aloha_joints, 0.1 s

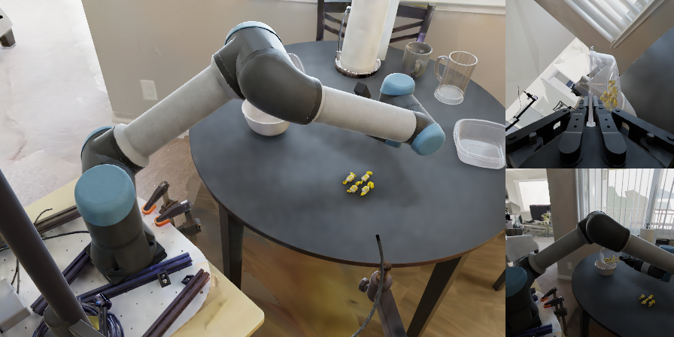R joints -211 -32 57 -25 -39 -130, 648 -5 151, -14 99 0, 63 9 -77, 6. Camera -208 -646 916, 49 50 -71, 71 -70 0
[-3.676, -0.563, 0.997, -0.434, -0.676, -2.261, 0.07]

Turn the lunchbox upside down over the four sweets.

[-3.692, -0.597, 1.090, -0.492, -0.692, -2.571, 0.00]
